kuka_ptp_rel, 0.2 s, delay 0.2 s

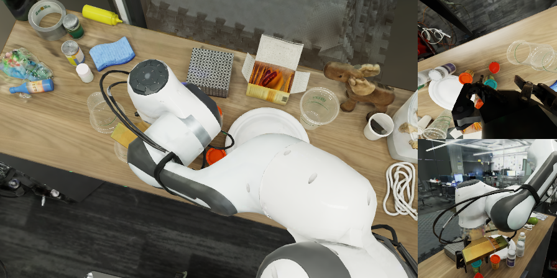R joints -31 51 56 -115 -62 131 81, 534 232 103, 1 -1 -100, 35 94 -1, 81. Camera 259 62 1082, 28 8 -96, 26 -97 0

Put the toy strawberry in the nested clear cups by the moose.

PTP_REL {A1 5.56, A2 -4.39, A3 -6.30, A4 -0.74, A5 6.91, A6 4.10, A7 -3.64}
GRIP(81.6)
